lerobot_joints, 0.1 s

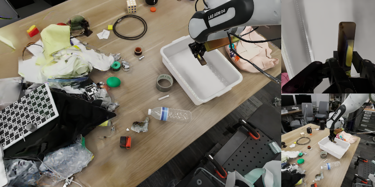R joints 9 33 -24 -115 17 143 -9, 574 -163 131, -2 -1 -100, 31 95 -2, 27. Camera 310 406 826, 35 -28 -89, -62 -78 0
{"j1.pos": 8.6, "j2.pos": 32.6, "j3.pos": -24.5, "j4.pos": -115.0, "j5.pos": 17.0, "j6.pos": 142.9, "j7.pos": -9.1, "grip.pos": 32}

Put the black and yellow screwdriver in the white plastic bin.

{"j1.pos": 2.5, "j2.pos": 41.0, "j3.pos": -20.6, "j4.pos": -105.7, "j5.pos": 19.7, "j6.pos": 143.4, "j7.pos": -15.6, "grip.pos": 0}
